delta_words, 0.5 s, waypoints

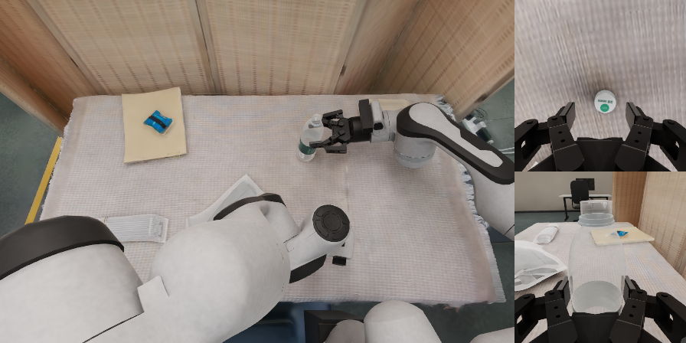R 159 741 431, -97 26 2, 2 0 100, 56. L 123 826 112, -1 100 0, -21 0 -98, 60. Camera 873, -1 92 39, 100 2 0

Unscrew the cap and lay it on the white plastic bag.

R right 0 close 40 L left 4 up 3 near 6 tipnear 1 open 1
